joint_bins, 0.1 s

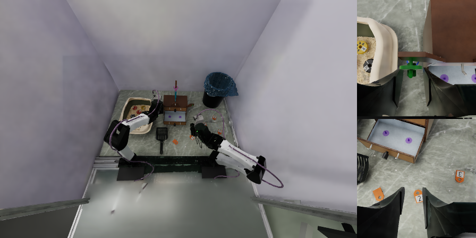R joints 50 46 35 -23 27 17, 219 -150 170, 82 27 -51, 31 -95 0, 35. L joints -31 95 59 4 -25 -15, 421 126 137, 87 -4 -50, -3 -100 2, 36. Camera -164 2 957, 50 -5 -86, -2 -100 4

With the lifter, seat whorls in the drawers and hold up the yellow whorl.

128 128 128 128 128 128 103 128 128 128 128 128 128 94
